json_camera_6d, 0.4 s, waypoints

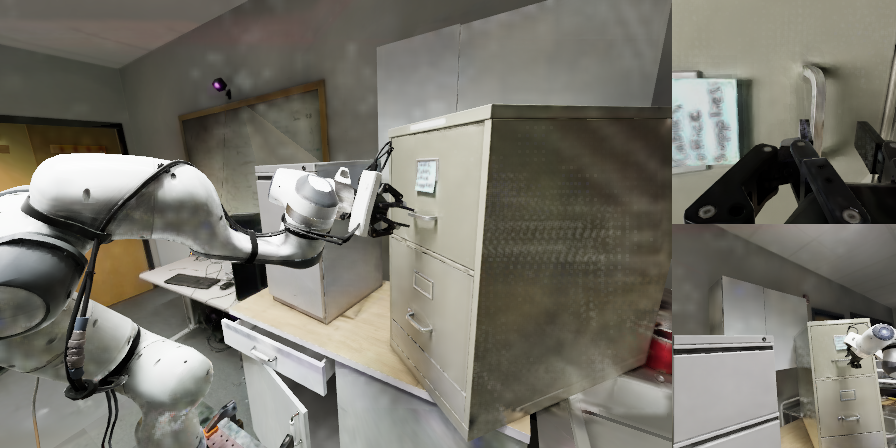R 181 -18 696, 92 19 35, -24 96 11, 39. Camera 690, -5 -97 -23
{"arm": {"position": [0.181, -0.018, 0.696], "rotation": [0.312, 0.185, -0.932, -0.242, 0.964, 0.110], "gripper": 0.039}}

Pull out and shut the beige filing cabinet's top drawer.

{"arm": {"position": [0.209, -0.022, 0.709], "rotation": [0.317, 0.202, -0.927, -0.222, 0.966, 0.134], "gripper": 0.039}}
